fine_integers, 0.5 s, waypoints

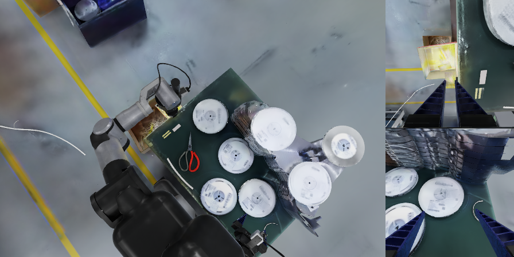R 230 -227 121, 78 11 -62, 12 -99 -2, 103. L 287 423 46, 0 -1 -100, -9 -100 1, 20. Camera 186 140 1320, 10 11 -99, 74 -67 0
23030,-22650,12106,-27630,-1576,-13368,10340,28676,42255,4640,31303,-1338,28,2038

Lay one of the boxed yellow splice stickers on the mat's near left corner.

23030,-22650,12106,-27630,-1576,-13368,10340,18597,37120,4657,31357,-67,-38,856
